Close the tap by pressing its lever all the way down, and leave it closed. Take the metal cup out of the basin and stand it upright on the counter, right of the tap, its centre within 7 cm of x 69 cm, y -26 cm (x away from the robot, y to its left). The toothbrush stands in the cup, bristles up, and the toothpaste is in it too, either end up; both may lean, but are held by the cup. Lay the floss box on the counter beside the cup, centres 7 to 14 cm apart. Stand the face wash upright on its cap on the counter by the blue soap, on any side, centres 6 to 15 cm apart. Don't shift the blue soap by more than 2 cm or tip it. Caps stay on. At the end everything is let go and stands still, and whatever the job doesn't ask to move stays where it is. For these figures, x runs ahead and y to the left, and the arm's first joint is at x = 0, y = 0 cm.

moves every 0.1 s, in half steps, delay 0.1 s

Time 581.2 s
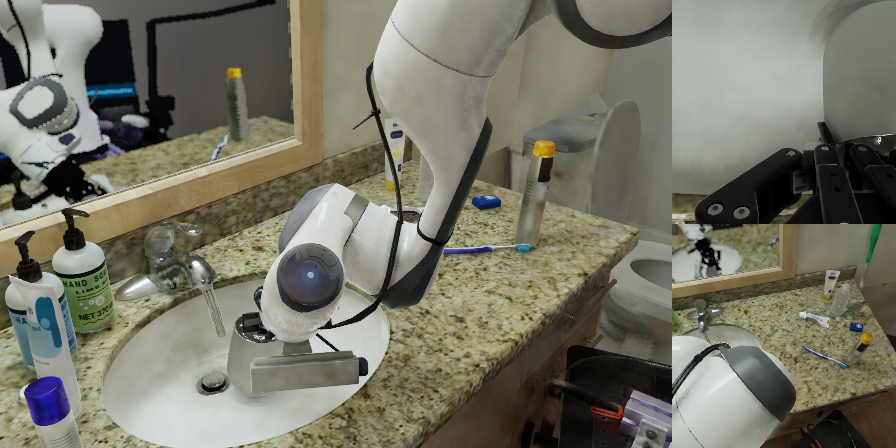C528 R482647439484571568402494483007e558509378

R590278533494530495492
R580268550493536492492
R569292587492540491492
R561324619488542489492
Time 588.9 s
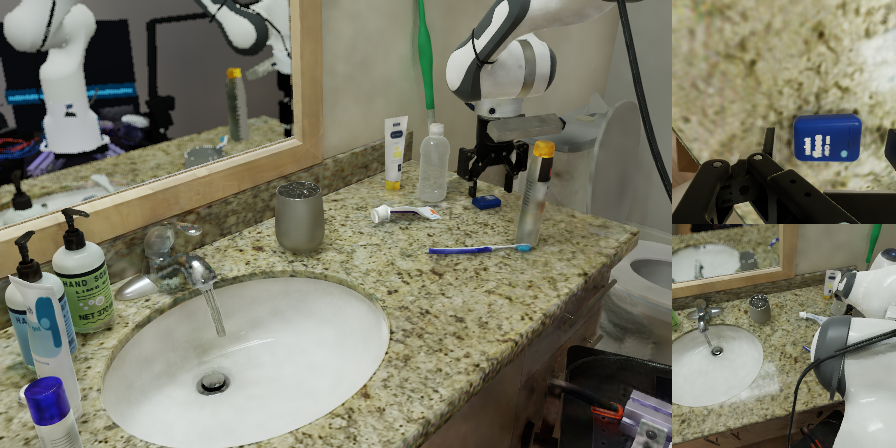C528 R580633528503600498404502471079e594510426

R495526514505494506500
R495516514505496506500
R495510514505496506460
R495510514505496506460
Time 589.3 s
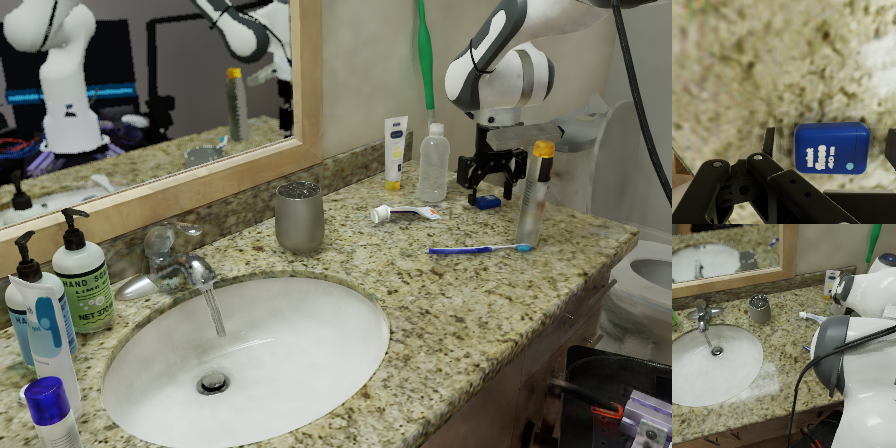C528 R581636528503600498404502471078e594512427

R495510514505496506460
R494510511505496506460
R497510508504496505460
R498510503502498504460
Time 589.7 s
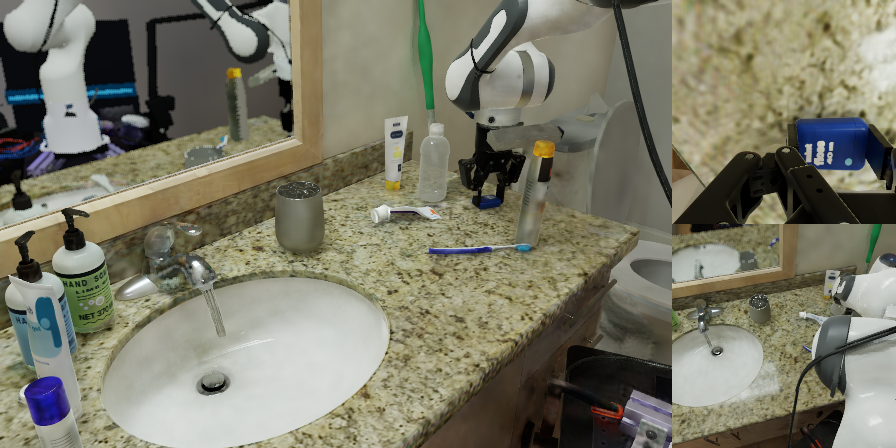C528 R580636530501600499405501470050e594512427

R498510499500498503460
R500510497499498502460
R498510496
R498510496
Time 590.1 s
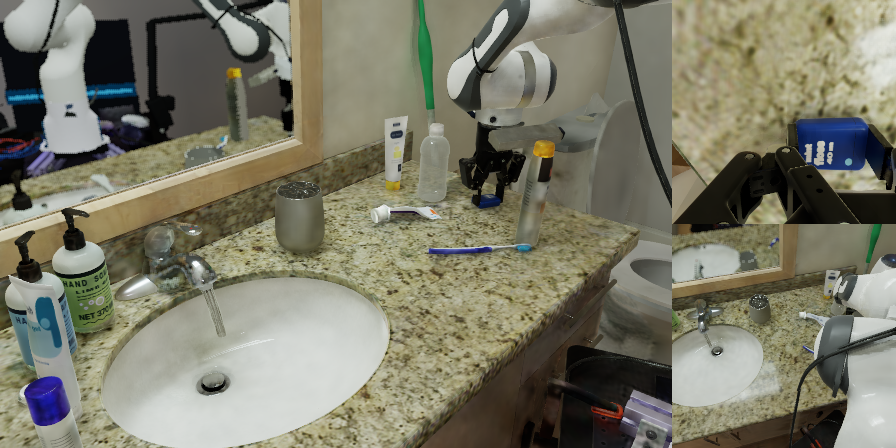C528 R580636531500600500405500469050e595512428

R498510496
R498510496
R498510496
R498510496
R498510496
R498510496
R498510496
R498510496
R498510496
R498508496
R498510496
R498510496
R498510496
R498508496
R498508496
R493480492498498499490
R487450488498496499490
R450426463498480499490
R419404439498464499490
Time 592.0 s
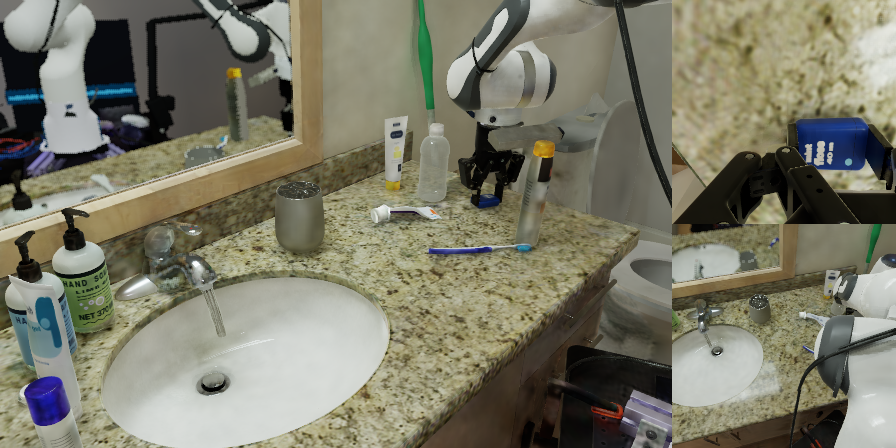C528 R579636530499600500406499467050e595511427

R384398408500448497490
R367402385500436497490
R360418370499432494490
R361434365499430494490
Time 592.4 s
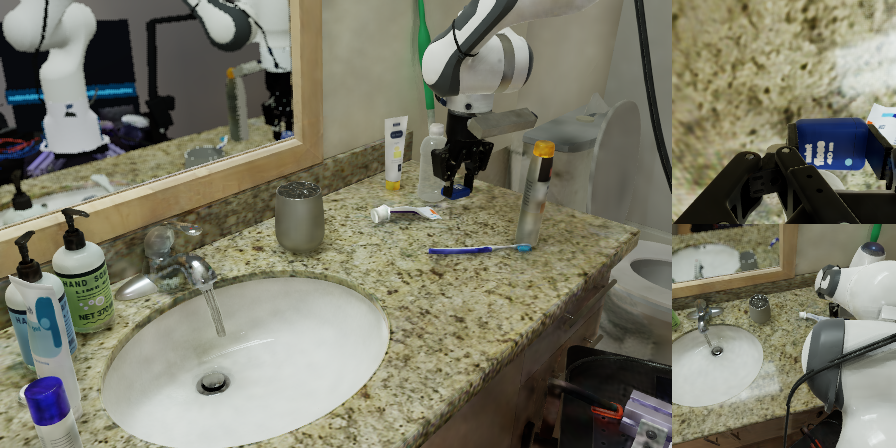C528 R559627521497600500417498445050e593506420

R366448369500430493490
R369458371502430494490
R373468379502430494490
R375476386502430494490
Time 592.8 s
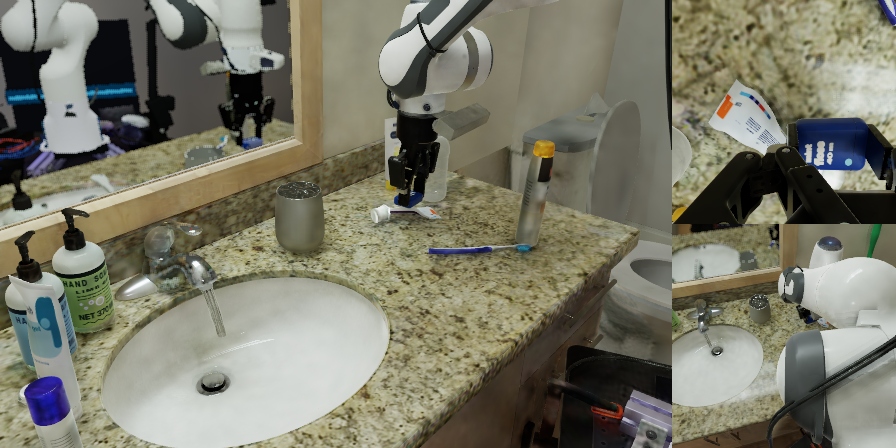C528 R534623502498600499442498419050e589501412

R392488404504438495490
R409498419504444495490
R438514446505458496490
R458530469506468495490
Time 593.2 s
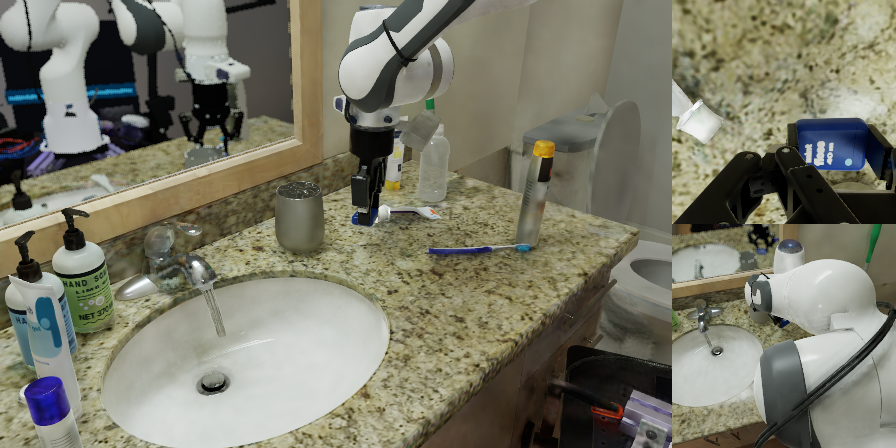C528 R514624485498600497470497405050e584501408

R483540492506482495490
R496546505505490496490
R505536514507496498490
R506524515507496498490
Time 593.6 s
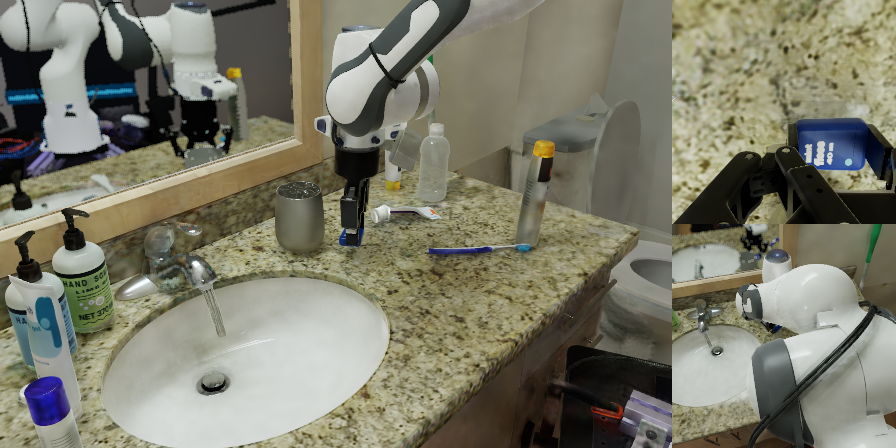C528 R509631481499600497479497402050e581503410

R506514515507498498490
R506508515507498498490
R508500516507498498490
R509494514505498496490
